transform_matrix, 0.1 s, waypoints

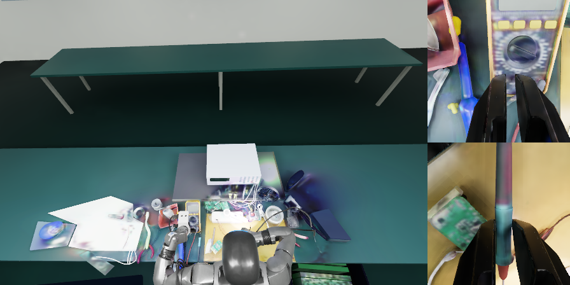R 153 -39 62, -8 6 -99, 56 83 0, 12. L 245 247 136, 56 -1 -83, 0 -100 1, 7. Camera -58 72 1180, 64 2 -76, 0 -100 -3
right matrix: -0.827 0.555 -0.085 0.153 0.552 0.832 0.061 -0.039 0.104 0.003 -0.995 0.062; gripper: 0.012
left matrix: 0.826 -0.003 0.564 0.245 0.004 -1.000 -0.012 0.247 0.564 0.012 -0.826 0.136; gripper: 0.007

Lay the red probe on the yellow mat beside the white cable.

right matrix: -0.806 0.588 -0.064 0.152 0.581 0.808 0.099 -0.078 0.110 0.043 -0.993 0.067; gripper: 0.000
left matrix: 0.821 0.017 0.571 0.223 0.018 -1.000 0.004 0.232 0.570 0.007 -0.821 0.121; gripper: 0.015
